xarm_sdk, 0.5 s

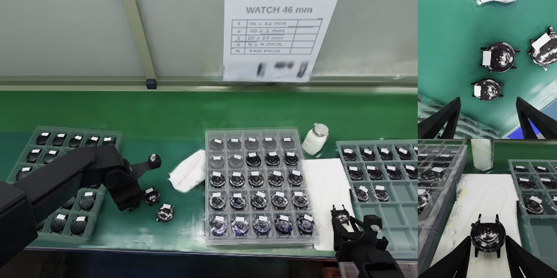R 477 -292 -5, 88 6 -47, 7 -100 1, 43. L 535 262 17, 0 0 -100, -84 -55 0, 69. Camera 287 28 670, 55 4 -84, 3 -100 -3
right.set_servo_cartesian([477.5, -292.4, -4.7, 179.3, -61.7, 4.6])
right.set_gripper_position(363)
left.set_servo_cartesian([535.5, 261.9, 17.0, 180.0, -0.1, -56.8])
left.set_gripper_position(589)

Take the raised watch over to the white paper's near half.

right.set_servo_cartesian([473.2, -294.1, -19.1, 179.6, -60.6, 3.8])
right.set_gripper_position(317)
left.set_servo_cartesian([534.7, 267.0, 2.2, 179.9, -0.1, -56.6])
left.set_gripper_position(593)
